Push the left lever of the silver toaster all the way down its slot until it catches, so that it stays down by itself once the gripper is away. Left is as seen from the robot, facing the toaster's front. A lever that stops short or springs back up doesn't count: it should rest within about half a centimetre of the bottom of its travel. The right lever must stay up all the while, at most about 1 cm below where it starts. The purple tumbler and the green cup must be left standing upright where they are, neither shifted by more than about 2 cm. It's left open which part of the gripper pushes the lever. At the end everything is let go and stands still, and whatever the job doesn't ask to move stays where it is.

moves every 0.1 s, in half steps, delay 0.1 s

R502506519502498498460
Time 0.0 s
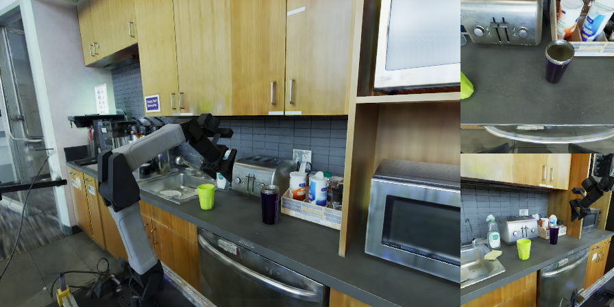C512 R486563446548568555576499435075

R505510536507498495460
R508520563509494494460
R511532580511494494462
R514536574509496496484
R521540582511498494500
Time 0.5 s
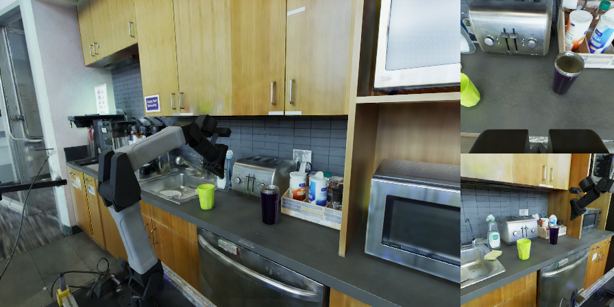C512 R486563454548562561579500438000

R524544586511498494500
R522542586511498494500
R523542590512498492500
R525540592514498493500
R523540588514498493500
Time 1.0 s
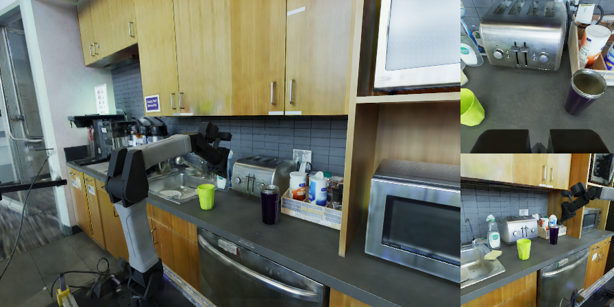C512 R489568469549554568581501442000

R525542589514496493500
R525544591514496493500
R522542586512496492500
R521542590512496492500
R521544590512496492500
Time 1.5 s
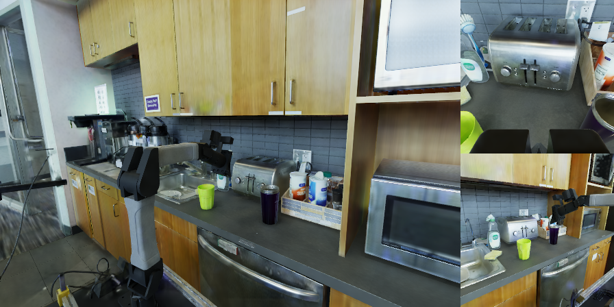C512 R493572485549544575584501445000

R522542584512496492500
R526540587512496492500
R526532585514494491500
R526524585514494491500
R518512563512494492500
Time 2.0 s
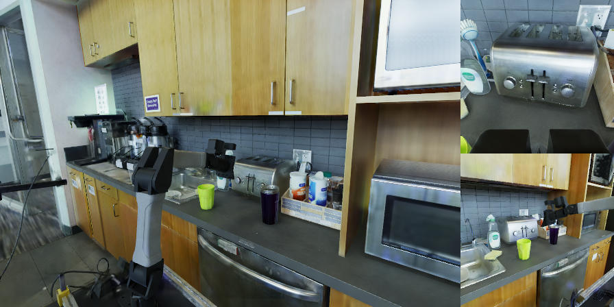C512 R497579500548537579585502447000

R515504556512494492500
R511502549510494492500
R511506549509494494500
R510518545505494495500
R507526538503494496500
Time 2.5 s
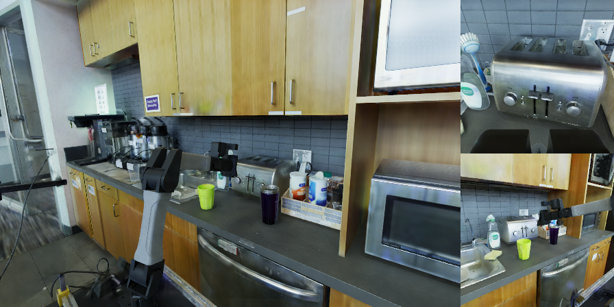C512 R501579509549528583586502449000

R504526531
R502522529
R502520529500496498500
R504518529
R503524527500496498500
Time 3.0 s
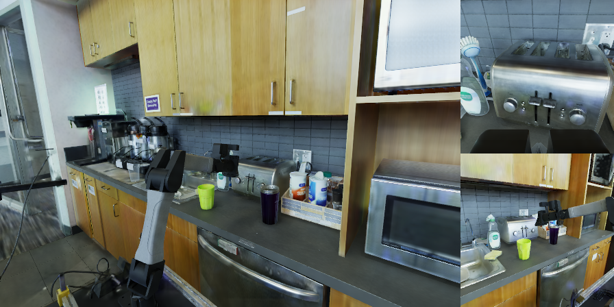C512 R502579512548525584586501450000

R502528523
R498528518
R497526514
R497526514496496501500
R495526513496496501500
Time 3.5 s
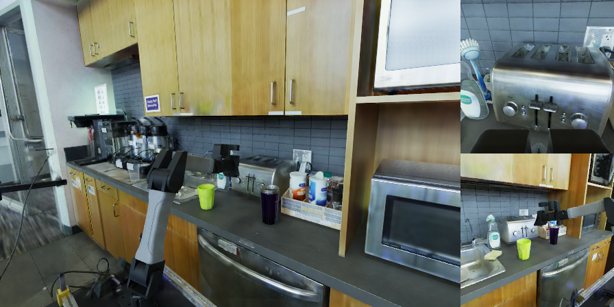C512 R503579514548523584587501450000

R496526511496496501500
R496526509496496501500
R497518506
R498508502
hold
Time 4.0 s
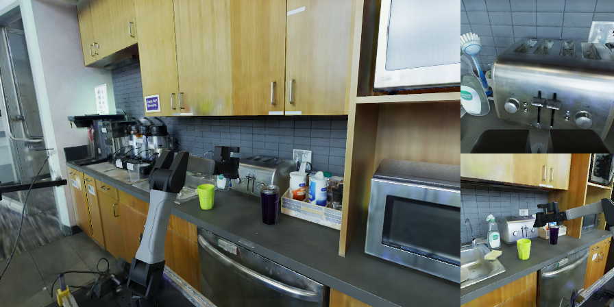C512 R503582516547525585587501452000

hold
hold
R509494514502500498500
R517490530507500497500
R530484555511500494500
R537486569516500493500
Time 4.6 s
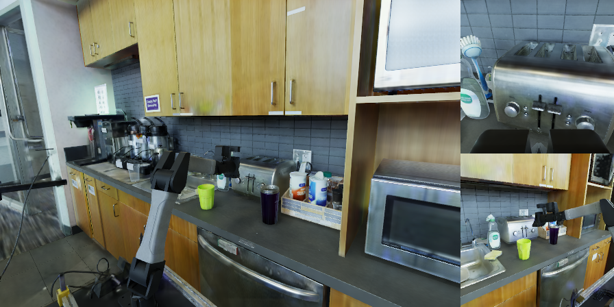C512 R504581519547523586588501452000

R529492551511500494500
R529492551511500494500
R532488555514500493500
R538482565518500491500
R537492562516500491500
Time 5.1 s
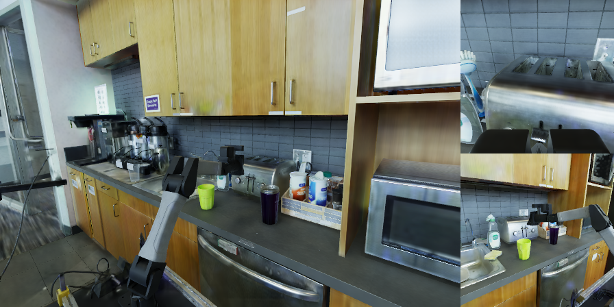C512 R511580531547513587588501452000

R529506549511500494500
R523514539509502496500
R516522523505502497500
R510526512
R504536503
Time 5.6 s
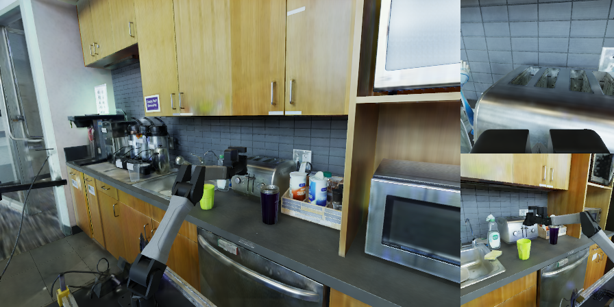C512 R515582540547505588588501453000

R502544500
R499564496
R497574493
R497568493
R499554494
